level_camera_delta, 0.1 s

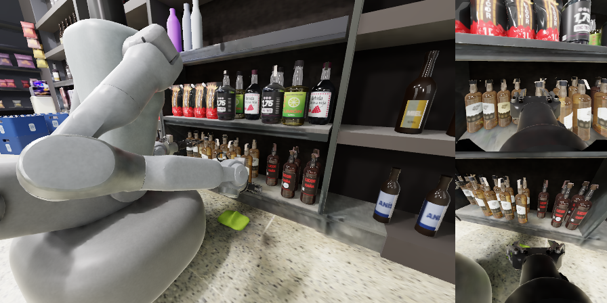R 89 390 688, 27 59 76, 95 -3 -32, 97. L -192 273 1160, 70 -3 71, 71 0 -70, 47. Camera 517, 0 29 96, 100 0 0

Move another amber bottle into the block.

L499510493499500502501
